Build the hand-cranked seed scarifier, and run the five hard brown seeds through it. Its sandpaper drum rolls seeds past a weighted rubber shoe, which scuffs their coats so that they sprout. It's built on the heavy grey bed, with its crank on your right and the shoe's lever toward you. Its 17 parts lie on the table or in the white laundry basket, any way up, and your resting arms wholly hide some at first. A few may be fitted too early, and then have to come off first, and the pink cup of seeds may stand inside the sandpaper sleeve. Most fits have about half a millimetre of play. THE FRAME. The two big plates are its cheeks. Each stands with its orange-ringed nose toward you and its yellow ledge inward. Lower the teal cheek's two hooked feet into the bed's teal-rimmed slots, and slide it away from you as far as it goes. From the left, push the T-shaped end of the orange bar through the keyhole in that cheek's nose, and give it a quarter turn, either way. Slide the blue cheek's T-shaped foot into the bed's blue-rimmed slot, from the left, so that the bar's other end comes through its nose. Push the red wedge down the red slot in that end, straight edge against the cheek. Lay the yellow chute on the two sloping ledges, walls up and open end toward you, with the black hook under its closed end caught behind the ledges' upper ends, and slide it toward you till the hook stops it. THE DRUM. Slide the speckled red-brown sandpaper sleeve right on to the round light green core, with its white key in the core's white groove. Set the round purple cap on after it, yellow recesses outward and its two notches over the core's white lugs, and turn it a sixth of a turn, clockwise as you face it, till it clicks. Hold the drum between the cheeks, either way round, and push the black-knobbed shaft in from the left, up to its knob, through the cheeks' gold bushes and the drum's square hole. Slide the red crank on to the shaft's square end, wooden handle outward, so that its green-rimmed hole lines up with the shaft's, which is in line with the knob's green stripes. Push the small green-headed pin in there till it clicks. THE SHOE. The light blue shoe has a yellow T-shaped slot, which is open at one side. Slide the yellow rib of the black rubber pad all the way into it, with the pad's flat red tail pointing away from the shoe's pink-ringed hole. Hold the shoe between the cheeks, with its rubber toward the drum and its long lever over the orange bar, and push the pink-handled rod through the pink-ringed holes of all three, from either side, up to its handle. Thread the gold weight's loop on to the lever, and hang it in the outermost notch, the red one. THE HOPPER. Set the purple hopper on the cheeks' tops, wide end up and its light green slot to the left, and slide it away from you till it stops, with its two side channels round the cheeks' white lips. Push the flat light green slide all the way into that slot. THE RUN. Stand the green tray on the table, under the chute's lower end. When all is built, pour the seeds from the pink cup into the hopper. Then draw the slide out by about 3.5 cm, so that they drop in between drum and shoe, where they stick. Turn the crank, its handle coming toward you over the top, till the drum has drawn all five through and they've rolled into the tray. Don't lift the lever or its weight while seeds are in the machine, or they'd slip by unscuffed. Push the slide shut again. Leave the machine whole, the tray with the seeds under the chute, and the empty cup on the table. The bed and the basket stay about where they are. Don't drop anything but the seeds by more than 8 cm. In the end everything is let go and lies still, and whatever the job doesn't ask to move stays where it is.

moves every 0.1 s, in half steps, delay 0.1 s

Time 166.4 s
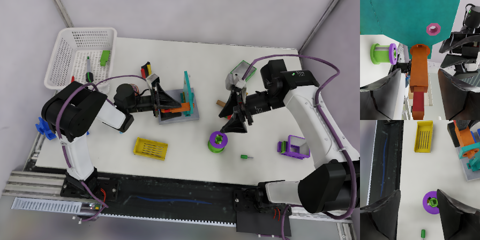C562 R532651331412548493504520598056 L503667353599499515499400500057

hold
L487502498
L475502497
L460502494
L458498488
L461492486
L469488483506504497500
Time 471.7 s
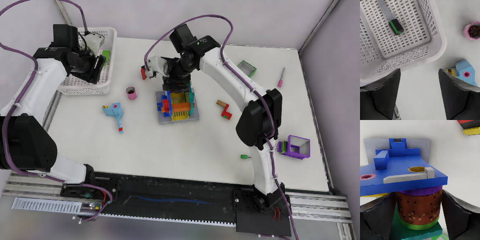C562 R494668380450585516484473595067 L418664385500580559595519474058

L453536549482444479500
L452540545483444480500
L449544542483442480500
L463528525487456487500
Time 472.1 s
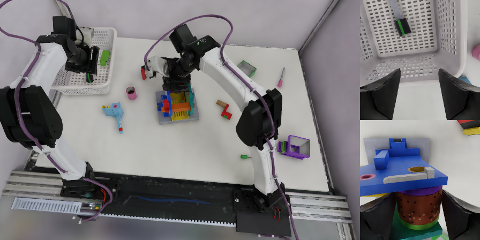C562 R494668380451585516484473595067 L411672395495586551600507498058

L464528524487458487500
L466528519489460489500
L469522520492466491500
L472530514492470494500
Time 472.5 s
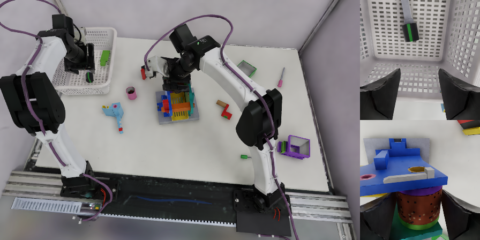C562 R494668380451585516484473595067 L406678401492589545599502515058

L482528507493478496500
L486520511497482497500
L486516511499486499500
L484508515500488500500
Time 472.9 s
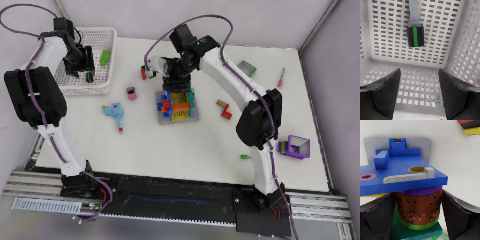C562 R494668380451585516484473595067 L404684401491591540598500522058

L486504517501490501500
L487502518504492501500
L489504514503492503500
L490504515503494503500
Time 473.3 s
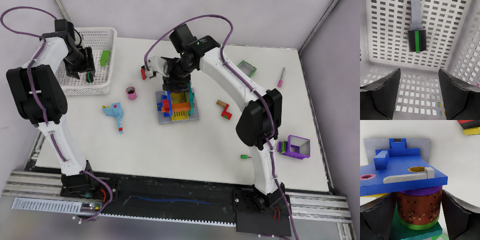C562 R494668380451585516484473595067 L403687403491591540597499524058

L491508514503494503500
L491504511503494503500
L491496508504494501500
L493492507503494503500
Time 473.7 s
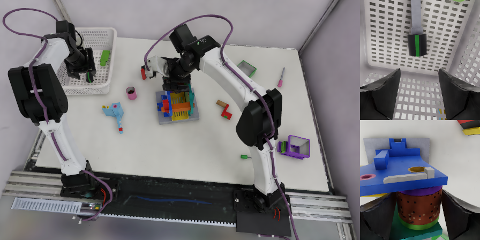C562 R494668380451585516484473595067 L403689404491591540597499524058

L493492504503494503500
L494492503
L493492501
L494494503
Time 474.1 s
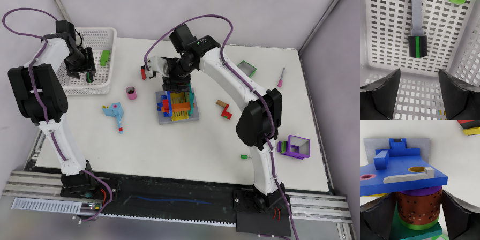C562 R494668380451585516484473595067 L403688404490591540597500525058

L496494501
L497494503
L499494501
L499494501
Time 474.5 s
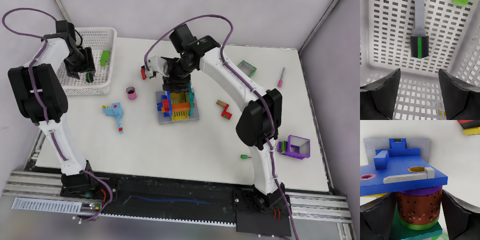C562 R494668380451585516484473595067 L402688404488591540596500527058

L500494503
L500494503
L500494503
L500494503
L501496501
L500496500
hold
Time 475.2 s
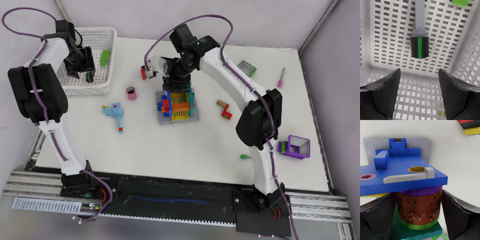C562 R494668380451585516484473595067 L402688404488591540596500527058

hold
L499512504
L498524510
L496536516
L497548517
L496560516
L496564516494502497500
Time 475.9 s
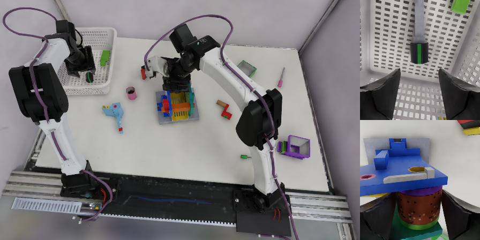C562 R494668380451585516484473595067 L401691407488590542596500527058

L496558516
L496552516
L496544516
L497538514
